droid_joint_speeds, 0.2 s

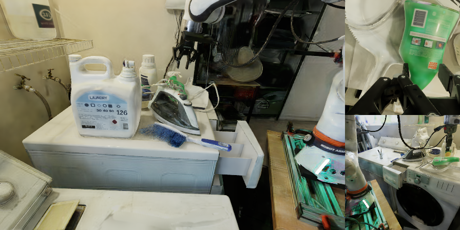R joints -5 14 -7 -98 5 121 35, 661 -122 297, 14 0 -99, 75 66 11, 47. Camera 330 719 485, 36 -81 -47, -90 -43 4

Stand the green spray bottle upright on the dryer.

[-0.05, 0.24, -0.02, 0.29, 0.03, -0.04, 0.01, 0.45]
